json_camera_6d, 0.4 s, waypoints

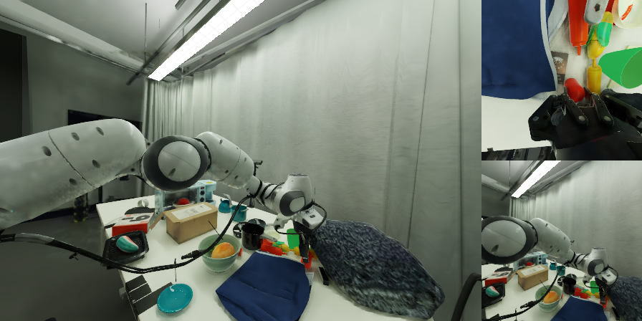R 268 390 611, 15 98 13, 46 -19 87, 45. Camera 449, 3 -100 -4
{"arm": {"position": [0.268, 0.390, 0.611], "rotation": [-0.878, 0.066, 0.474, 0.456, -0.186, 0.870], "gripper": 0.045}}

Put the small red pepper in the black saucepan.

{"arm": {"position": [0.272, 0.392, 0.616], "rotation": [-0.873, 0.059, 0.485, 0.463, -0.212, 0.860], "gripper": 0.000}}
